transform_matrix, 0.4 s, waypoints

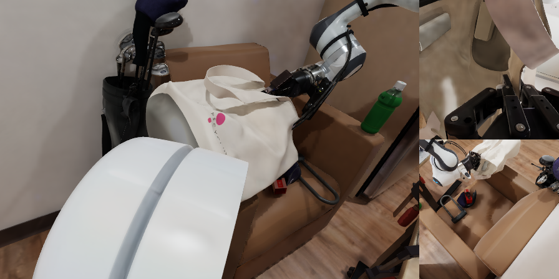R 594 122 183, 22 97 -12, -25 18 95, 11. Camera 279 680 482, 53 -60 -60, -70 -71 9
matrix: -0.942 -0.248 0.224 0.594 0.182 0.180 0.967 0.122 -0.280 0.952 -0.124 0.183; gripper: 0.011

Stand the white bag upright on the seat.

matrix: -0.876 -0.481 0.042 0.603 -0.155 0.362 0.919 0.086 -0.457 0.799 -0.391 0.278; gripper: 0.000
